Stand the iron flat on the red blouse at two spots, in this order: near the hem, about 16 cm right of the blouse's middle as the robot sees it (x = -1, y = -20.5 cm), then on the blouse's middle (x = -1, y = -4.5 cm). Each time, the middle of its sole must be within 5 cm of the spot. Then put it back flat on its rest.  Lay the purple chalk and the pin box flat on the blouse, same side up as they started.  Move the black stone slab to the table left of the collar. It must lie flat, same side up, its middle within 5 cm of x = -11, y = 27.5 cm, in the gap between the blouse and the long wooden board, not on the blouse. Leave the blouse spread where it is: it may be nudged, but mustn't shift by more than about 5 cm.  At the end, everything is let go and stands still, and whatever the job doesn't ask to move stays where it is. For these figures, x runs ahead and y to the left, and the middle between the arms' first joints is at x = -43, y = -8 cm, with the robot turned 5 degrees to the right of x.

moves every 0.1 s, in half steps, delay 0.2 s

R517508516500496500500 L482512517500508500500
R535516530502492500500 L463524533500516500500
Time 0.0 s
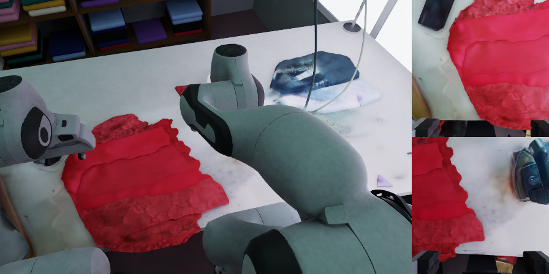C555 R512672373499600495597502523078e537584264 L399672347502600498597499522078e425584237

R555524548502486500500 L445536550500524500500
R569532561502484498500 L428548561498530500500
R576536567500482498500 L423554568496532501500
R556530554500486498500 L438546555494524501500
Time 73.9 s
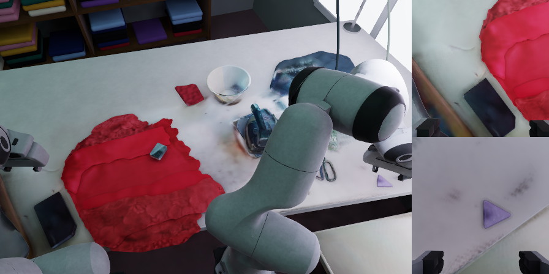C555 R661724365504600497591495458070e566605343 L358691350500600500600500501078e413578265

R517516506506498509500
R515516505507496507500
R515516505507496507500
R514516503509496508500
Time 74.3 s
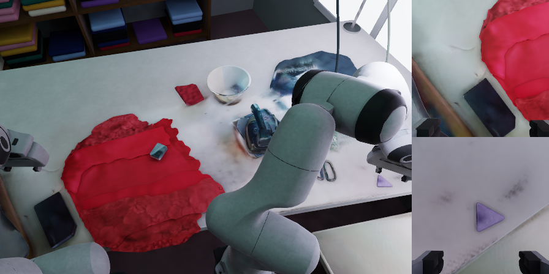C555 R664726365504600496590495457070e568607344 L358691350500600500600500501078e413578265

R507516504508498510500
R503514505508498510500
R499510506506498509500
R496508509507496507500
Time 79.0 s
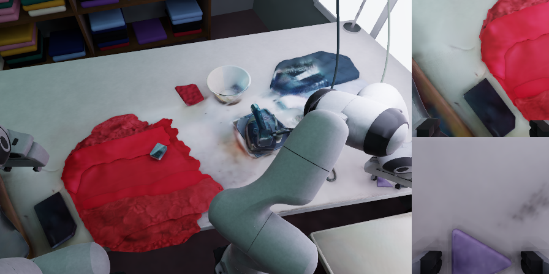C555 R671747369500600500591500459061e581625348 L358691350500600500600500501078e413578265

R500498500500500500490
R500498500500500500490
R500498500500500500490
R498470502
R496440501
R471402504
R442372506
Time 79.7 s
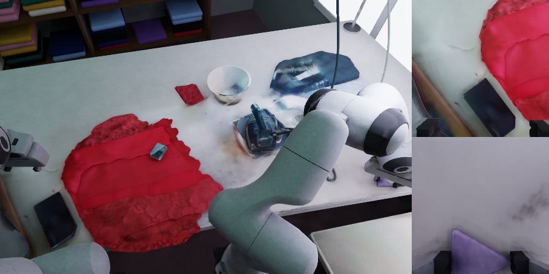C555 R672746369500600501591500459054e579622347 L358691350500600500600500501078e413578265

R407382505
R383402504495502505490
R371428500494504507490
R391454492494504507490
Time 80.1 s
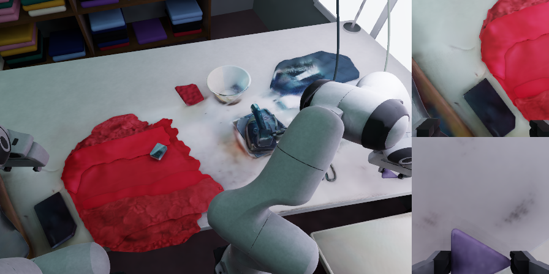C555 R667731373503600502592498460054e573614346 L358691350500600500600500501078e413578265

R396460489495504505490
R398460487495504503490
R394456490494504501490
R408460491496504499490
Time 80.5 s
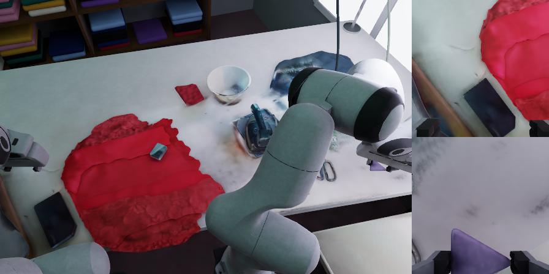C555 R654726375500600502592501460054e564604344 L358691350500600500600500501078e413578265

R405458495
R401458494
R395456495
R410462492
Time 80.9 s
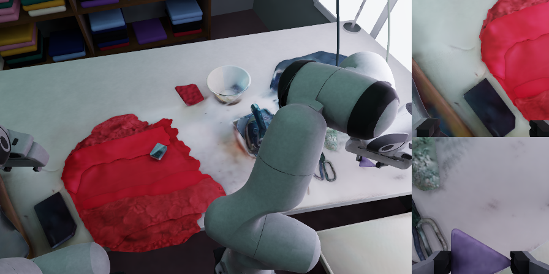C555 R643721377500600501592500460054e557598340 L358691350500600500600500501078e413578265

R407462493
R404460492
R397458493
R409464494
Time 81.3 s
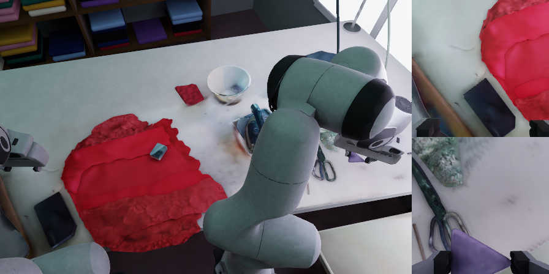C555 R631716378500600501592500460054e551592335 L358691350500600500600500501078e413578265

R406466493
R404468490
R396466491
R410472490
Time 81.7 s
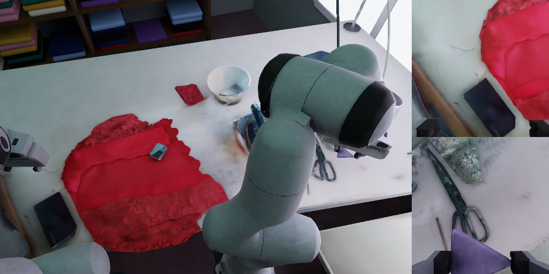C555 R620712380501600500592499460054e546586328 L358691350500600500600500501078e413578265

R406472491
R402474488
R394474488
R409480487
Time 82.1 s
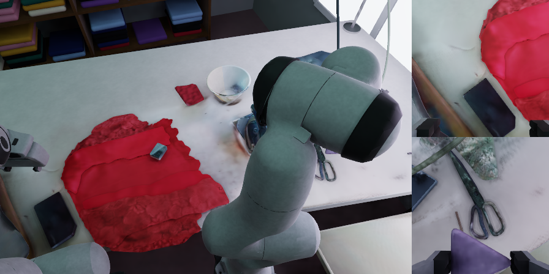C555 R609708381501600499592499460054e543582319 L358691350500600500600500501078e413578265

R405480486
R401482486
R391482486
R407486487
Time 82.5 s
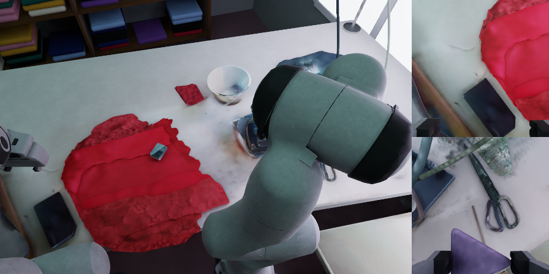C555 R597705382501600500592499460054e542580309 L358691350500600500600500501078e413578265

R403488484
R402488482
R394488480
R408490479
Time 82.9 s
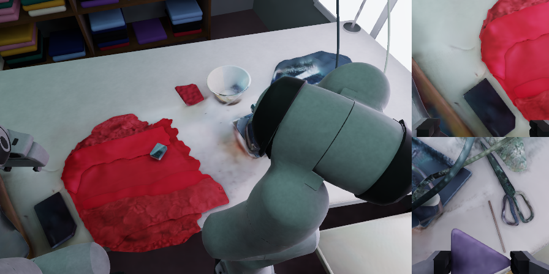C555 R585703383501600501592499460054e541579301 L358691350500600500600500501078e413578265

R407492477
R405494474
R397496475496504501490
R413496476496504501490
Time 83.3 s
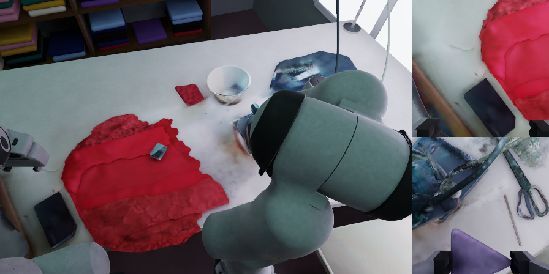C555 R572702383501600502592500460054e540578296 L358691350500600500600500501078e413578265

R411500476
R410502473
R399504473
R415504474
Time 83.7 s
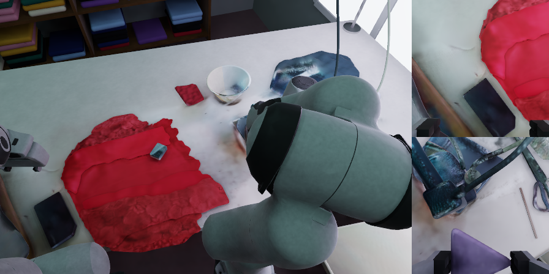C555 R560701383500600502592501460054e539578292 L358691350500600500600500501078e413578265

R415508474
R413510476
R403514476
R417512479
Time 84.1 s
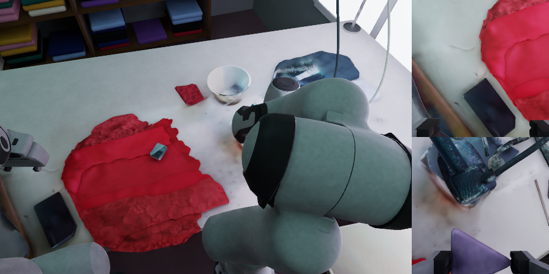C555 R547702382500600501592500460054e538578290 L358691350500600500600500501078e413578265

R414518480
R414522482
R406526483
R422526484
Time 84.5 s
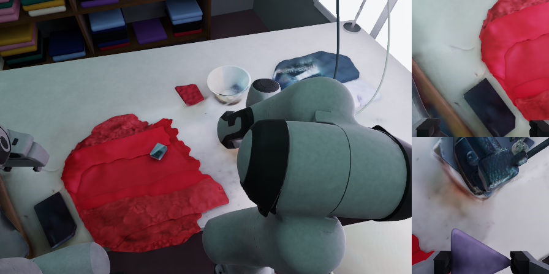C555 R535704381501600501592500461054e536578291 L358691350500600500600500501078e413578265

R420532483
R419538485
R411542486
R425538487
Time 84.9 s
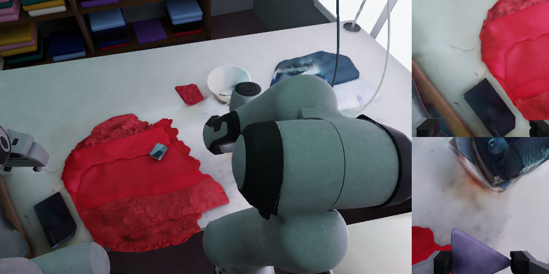C555 R523706380500600501592501460054e534578294 L358691350500600500600500501078e413578265

R425542489
R424544491
R414548492
R427542495
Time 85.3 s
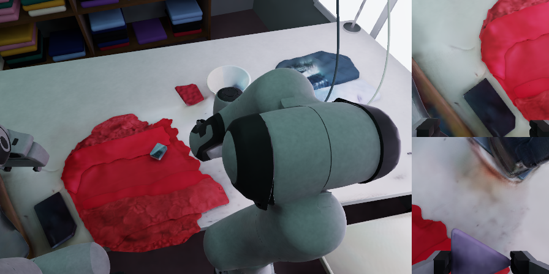C555 R512710379500600501592501460054e531578299 L358691350500600500600500501078e413578265

R425544497496504499490
R423546498496504499490
R414548499496504499490
R429542498496504497490
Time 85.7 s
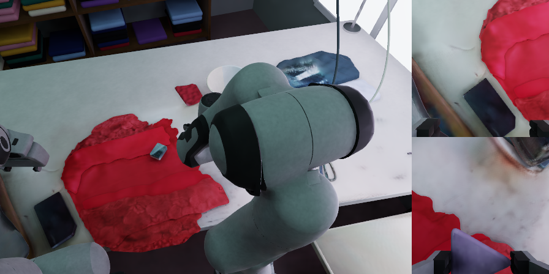C555 R501715379499600501592501461054e526578306 L358691350500600500600500501078e413578265

R425544497496506497490
R423546498496506497490
R413550498498506498490
R427544497498506500490
